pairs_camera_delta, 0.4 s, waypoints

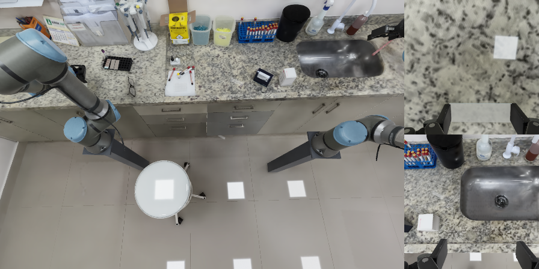R 763 -418 809, 0 -16 99, 100 0 0, 87. L -760 -304 1212, 2 33 94, 11 94 -33, 75. Camera 1039, -1 -32 -95

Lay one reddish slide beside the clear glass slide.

R: position x=+0 y=+0 z=+0 | L: position x=+0 y=-2 z=-5 rotation rx=+0.0 ry=+0.0 rz=+0.1 grip=+13
